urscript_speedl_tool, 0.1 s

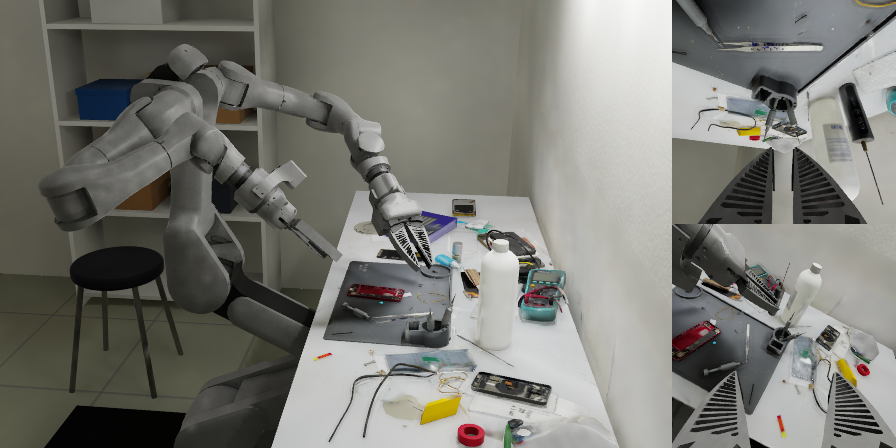R -14 619 1507, 74 67 -7, 22 -33 -92, 119. L 192 668 1574, 35 56 -75, 91 0 42, 24. Camera 824, 0 34 94, 100 0 0

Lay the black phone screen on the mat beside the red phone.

speedl(in_tool([0.000, 0.000, 0.000, 0.00, 0.00, 0.00]), a=5) # right
rq_move(2) # right
speedl(in_tool([-0.001, 0.060, -0.144, -0.20, 0.48, -0.41]), a=5) # left
rq_move(200) # left
